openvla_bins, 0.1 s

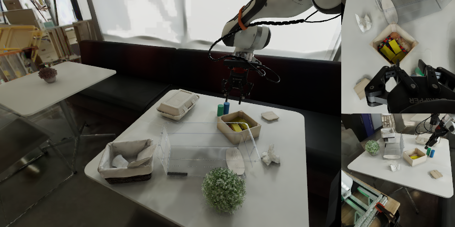R 291 -56 872, -16 98 14, -88 -20 42, 56. Camera 573, -7 -83 -56

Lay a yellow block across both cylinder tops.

128 139 122 137 114 117 164
